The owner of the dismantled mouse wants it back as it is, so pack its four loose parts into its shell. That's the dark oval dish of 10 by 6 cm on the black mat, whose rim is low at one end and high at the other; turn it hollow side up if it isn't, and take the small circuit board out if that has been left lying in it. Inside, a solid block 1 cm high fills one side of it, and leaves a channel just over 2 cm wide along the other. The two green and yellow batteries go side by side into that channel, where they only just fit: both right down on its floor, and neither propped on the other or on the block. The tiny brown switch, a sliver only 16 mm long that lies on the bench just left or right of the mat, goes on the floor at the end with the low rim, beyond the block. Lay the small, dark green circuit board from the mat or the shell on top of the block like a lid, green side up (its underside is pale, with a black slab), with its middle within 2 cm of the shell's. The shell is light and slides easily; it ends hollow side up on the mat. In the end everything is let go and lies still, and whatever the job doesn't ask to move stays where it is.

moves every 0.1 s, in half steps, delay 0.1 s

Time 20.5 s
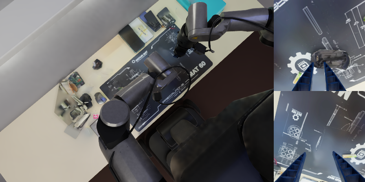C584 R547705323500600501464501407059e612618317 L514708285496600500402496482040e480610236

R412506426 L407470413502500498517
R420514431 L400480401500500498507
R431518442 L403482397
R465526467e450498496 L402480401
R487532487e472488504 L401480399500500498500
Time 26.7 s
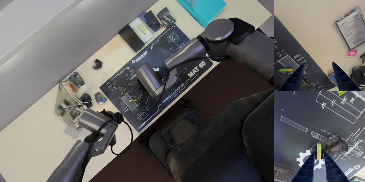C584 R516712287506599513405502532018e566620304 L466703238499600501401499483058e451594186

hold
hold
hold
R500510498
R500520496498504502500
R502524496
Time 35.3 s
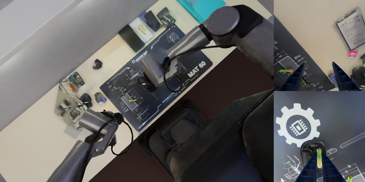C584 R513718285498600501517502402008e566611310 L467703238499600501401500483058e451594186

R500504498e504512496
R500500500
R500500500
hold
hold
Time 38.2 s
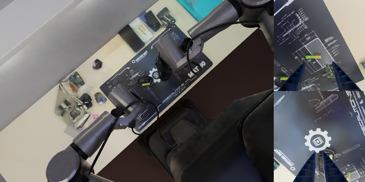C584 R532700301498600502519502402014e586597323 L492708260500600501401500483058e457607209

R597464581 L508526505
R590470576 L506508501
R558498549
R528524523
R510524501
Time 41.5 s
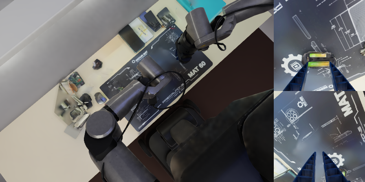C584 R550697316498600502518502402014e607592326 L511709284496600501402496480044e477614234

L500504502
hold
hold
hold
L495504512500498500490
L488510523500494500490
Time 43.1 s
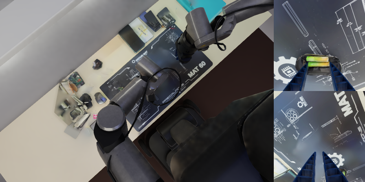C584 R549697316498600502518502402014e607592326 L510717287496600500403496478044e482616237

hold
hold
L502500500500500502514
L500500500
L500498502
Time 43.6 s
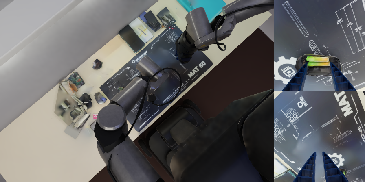C584 R549697316498600502518502402014e607592326 L510717287495600500403495478055e482616237

L498496502500500500492
L498474500500500500491
L498454500500500500494
L467450487502492498486
L437456468502486496486
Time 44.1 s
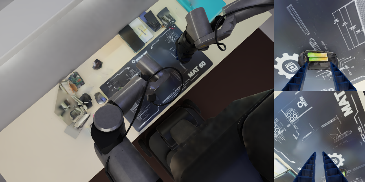C584 R549697316498600502518502402014e607592326 L509710286496600501403496477042e477612234

L400476449500480498492
L391492440498476496500
L391504438498476496500
L400506445500478496500
L443522465500486496500
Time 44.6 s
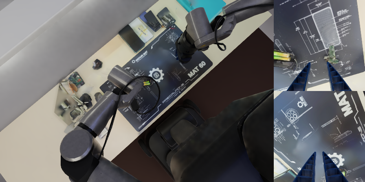C584 R549697316498600502518502402014e607592326 L482707273498600500408499460035e463608220

L475534484500494498500
L498524496
L500510496e505514494
Le502510496
L504502500
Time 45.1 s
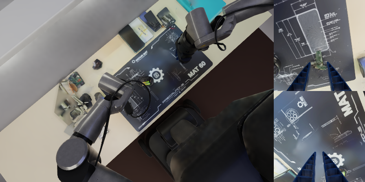C584 R549697316498600502518502402014e607592326 L479711271499600501410499457035e461609215

hold
hold
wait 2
L500514502
L498526504500502500500
L500532500
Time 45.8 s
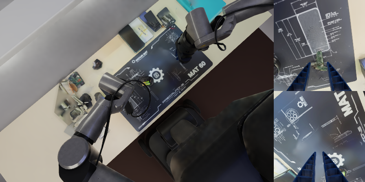C584 R549697316498600502518502402014e607592326 L479714272499600501409500458035e462611216

L500534498
L500524496
L500514498
L498506498500500500475
L500504498500500500475
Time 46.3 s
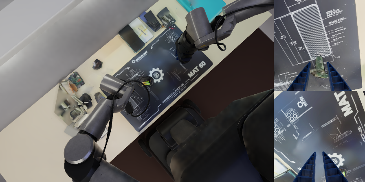C584 R549697316498600502518502402014e607592326 L479719272499600501409500458024e464614216

L500504498500500500486
L500502498500500500491
L500502498500500500491
L500502498500500500491
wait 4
L500482498
L500460498
L505446507500518502490
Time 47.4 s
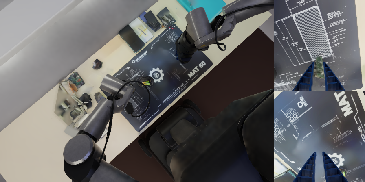C584 R549697316498600502518502402014e607592326 L479716271500600500409500458019e463612217

L515444515500536502490
L526462520500554500490
L528480523500564502490
L534492521500566502490
L538494523498568502490e518506526
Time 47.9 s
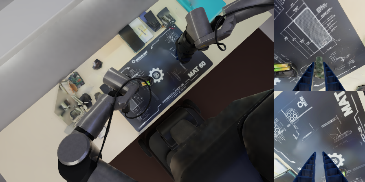C584 R549697316498600502518502402014e607592326 L486708276498600501400498506019e463607221

L536494523498568502490e520508524
L538494525500566500490
L534494523498568500490
L536494523498568502490
L536494525498566502490
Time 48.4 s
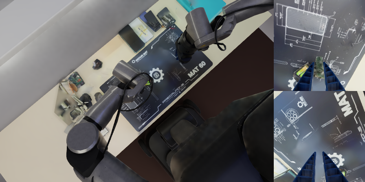C584 R549697316498600502518502402014e607592326 L495707281498600500424498564019e468608228

L536494523498568502490
L534494523498568502490
L534494523498568502490
L532498521498560502490
L530500519498556502490
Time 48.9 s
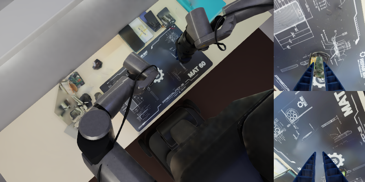C584 R549697316498600502518502402014e607592326 L504706287496600500475499597019e474607235

L521512512498536500490
L511522507498518500490
L502518500498506500490
L502506498
hold
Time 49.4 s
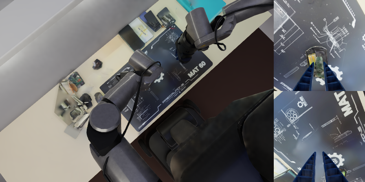C584 R549697316498600502518502402014e607592326 L507709289496600500493500600019e479608238

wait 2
L500512500
L498522502
L500526500
L500522500
L500516500
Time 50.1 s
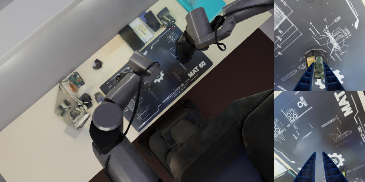C584 R549697316498600502518502402014e607592326 L507713289496600500493500600019e480610238

L500510500
L500506500502502500514
L500504500502502500509
L500502498500500500506
L496500500
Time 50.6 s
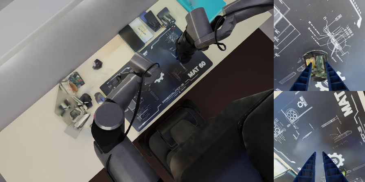C584 R549697316498600502518502402014e607592326 L507714289497600500494499600028e480611238

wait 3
L498478500
L500456500
L502430504
L502414504
L499426506
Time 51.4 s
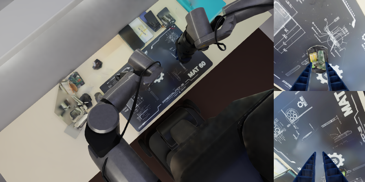C584 R549697316498600502518502402014e607592326 L507703288496600500493500600028e477606238

L499444506
L502472502
L502488504
hold
hold
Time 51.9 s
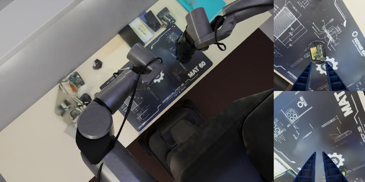C584 R549697316498600502518502402014e607592326 L507696289496600500493500600028e475600238

hold
hold
hold
hold
hold
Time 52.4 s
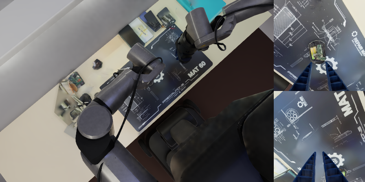C584 R549697316498600502518502402014e607592326 L507696289496600500493499600028e475600238

hold
hold
hold
hold
hold
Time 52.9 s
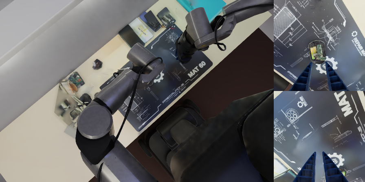C584 R549697316498600502518502402014e607592326 L507696289496600500493499600028e475600238

done
